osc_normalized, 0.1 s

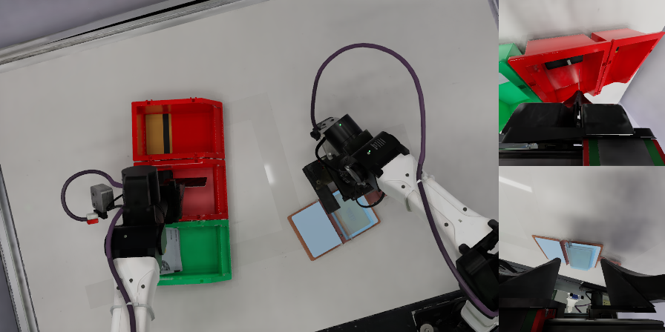R 301 -140 40, -5 16 -99, 23 -96 -17, 86. L 401 180 90, 40 -9 -91, 89 -20 41, 0. Camera 294 66 1162, 10 -3 -99, -27 -96 0

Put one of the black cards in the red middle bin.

[0.000, 0.000, 0.000, 0.000, 0.000, 0.000, -0.99, -0.004, 0.000, -0.006, 0.003, 0.011, 0.001, 1.00]
